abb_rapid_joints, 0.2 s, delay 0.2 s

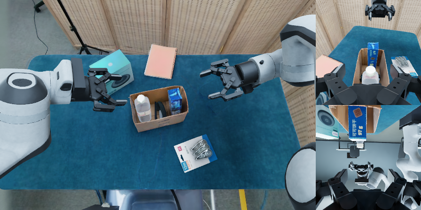R joints -14 27 -5 -103 59 71 -4, 526 -178 297, -28 94 -20, -96 -29 -1, 77. L joints -20 -13 21 -145 -73 126 78, 487 102 309, 28 -82 -50, -95 -32 0, 85. Camera 224 -31 830, 38 2 -92, 6 -100 0
T_ROB_R: MoveAbsJ [-13.9,27.2,-4.6,-102.7,59.3,71.2,-4.3], vmax, fine, tool0;
T_ROB_R: g_MoveTo 76.5;
T_ROB_L: MoveAbsJ [-20.4,-13.2,21.0,-144.5,-73.1,126.0,77.6], vmax, fine, tool0;
T_ROB_L: g_MoveTo 84.6;

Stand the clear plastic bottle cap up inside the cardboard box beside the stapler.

T_ROB_R: g_MoveTo 76.3;
T_ROB_L: MoveAbsJ [-20.1,-13.3,21.1,-145.2,-71.5,125.1,76.9], vmax, fine, tool0;
T_ROB_L: g_MoveTo 84.8;
